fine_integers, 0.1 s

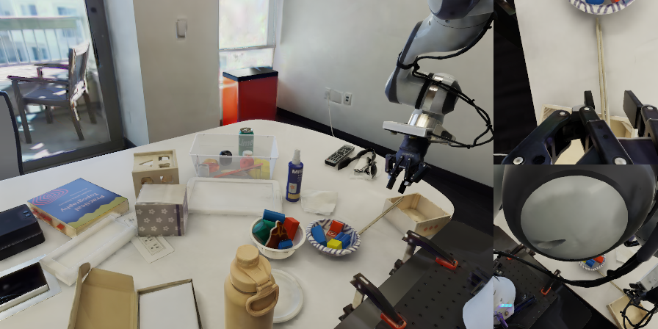R 364 -363 130, -5 52 -85, 96 -20 -18, 35. Camera 40 528 644, 66 -59 -48, -66 -75 3
36368,-36346,13021,-20915,-16216,-3938,3531

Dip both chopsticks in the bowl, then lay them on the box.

36735,-36549,12468,-21124,-16028,-4059,3584
